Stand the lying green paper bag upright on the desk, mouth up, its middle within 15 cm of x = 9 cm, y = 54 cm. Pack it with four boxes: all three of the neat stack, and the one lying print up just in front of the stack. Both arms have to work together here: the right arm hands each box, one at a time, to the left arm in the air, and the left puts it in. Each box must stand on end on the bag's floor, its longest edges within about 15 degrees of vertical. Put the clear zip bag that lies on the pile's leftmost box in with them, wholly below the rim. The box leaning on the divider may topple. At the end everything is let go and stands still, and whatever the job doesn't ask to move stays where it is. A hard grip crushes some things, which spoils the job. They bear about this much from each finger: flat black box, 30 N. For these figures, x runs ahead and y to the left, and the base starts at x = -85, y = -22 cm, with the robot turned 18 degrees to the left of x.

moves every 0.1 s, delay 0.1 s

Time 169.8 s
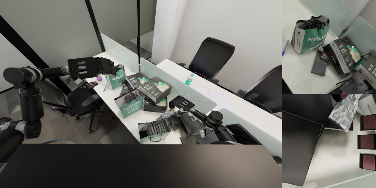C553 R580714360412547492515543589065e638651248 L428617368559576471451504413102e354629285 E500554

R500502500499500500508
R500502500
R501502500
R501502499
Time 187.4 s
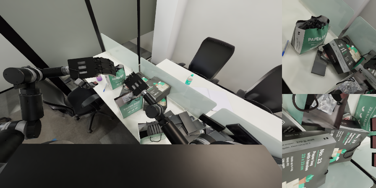C553 R483656380421559518515491598079e566638261 L428617368559576471451504413102e354629285 E500554

hold
R508485489
R517470479
R520466475
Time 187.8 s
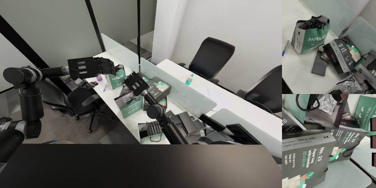C553 R485652377421559517515490598079e565638256 L428617368559576471451504413102e354629285 E500554

R520466474
R520465474
R520465475
R520465475
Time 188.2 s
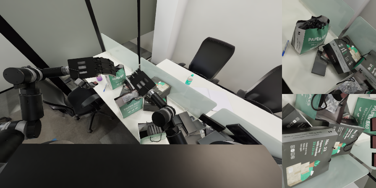C553 R494637366421559517515491598079e563639245 L428617368559576471451504413102e354629285 E500554

R520465475
R512481486
R504495497
hold
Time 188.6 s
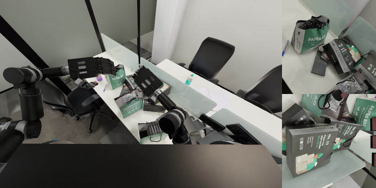C553 R500626359421559517515491598079e563639239 L428617368559576471451504413102e354629285 E500554

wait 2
R502500500e501500499
R505502501501501501500e503502497
R509505501502503502500e507504493
R514508501502504503500e509506489
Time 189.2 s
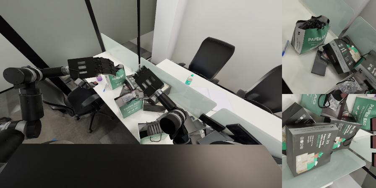C553 R502627359420557519516490598079e564640238 L428617368559576471451504413102e354629285 E500554

R519510501502505503500e512507487
R525512500502507504500e515508483
R530514498503508505500e518509478
R535516495504508505500e521509474
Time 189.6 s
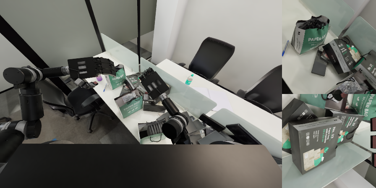C553 R511630360419551529526487596079e570643232 L428617368559576471451504413102e354629285 E500554

R540518492504509505500e524508471
R545518488504511506500e526507468
R550518484504512505500e528505465
R555519479504513504500e530502462
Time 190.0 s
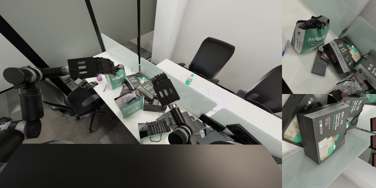C553 R529637357421542544542484589079e581646220 L428617368559576471451504413102e354629285 E500554

R559518474504513505500e532499460
R561517469504513505500e533496459
R565516464504515503500e534492458
R567514459503515503500e535488457
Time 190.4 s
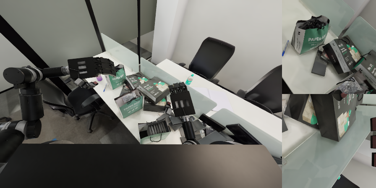C553 R556643346429532563561481577079e595645203 L428617368559576471451504413102e354629285 E500554

R568512455503515503500e536484458
R570510451503516503500e536480459
R569508448502516502500e536476460
R568505446501515502500e535473462
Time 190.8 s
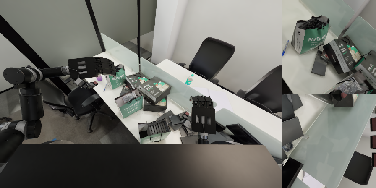C553 R586647327446525580579481559079e610638186 L428617368559576471451504413102e354629285 E500554

R567502444501515502500e535470465
R565499443501515500500e534468468
R561497443500514500500e533467472
R558495445500514500500e531467476
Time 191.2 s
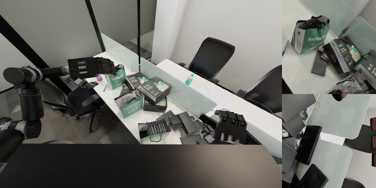C553 R616647304465522591590482539079e625625172 L428617368559576471451504413102e354629285 E500554

R553493447500513500500e528467480
R548492450499512499500e526468483
R544491453498512499500e524470486
R539491458499510499500e522472489
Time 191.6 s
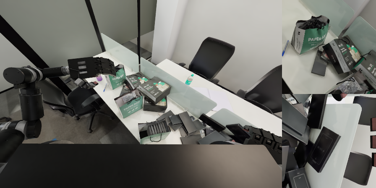C553 R639644282485522596596482519079e637612164 L428617368559576471451504413102e354629285 E500554

R533491464499508499500e519475492
R527492469499507499500e515479494
R521493476499506499500e512483496
R515494483499504499500e509488497
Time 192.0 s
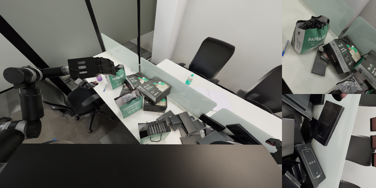C553 R653640267497524597598480507079e644602161 L428617368559576471451504413102e354629285 E500554

R508496491e505493498
R503499497e501498499
hold
hold
